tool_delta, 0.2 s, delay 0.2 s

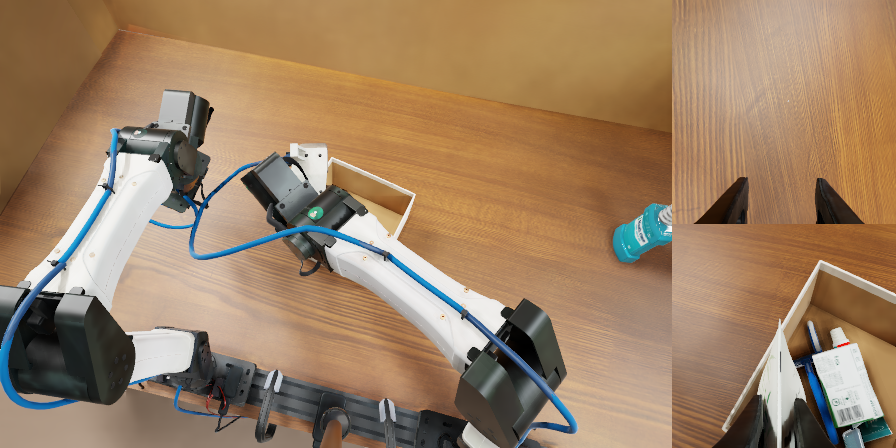R -45 639 338, -1 77 63, 100 0 3, 15. L -280 662 381, -36 87 33, 37 -19 91, 34. Camera 832, 0 91 42, 100 0 0

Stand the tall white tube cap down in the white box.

R498499503499499499485 L500500500500500500501
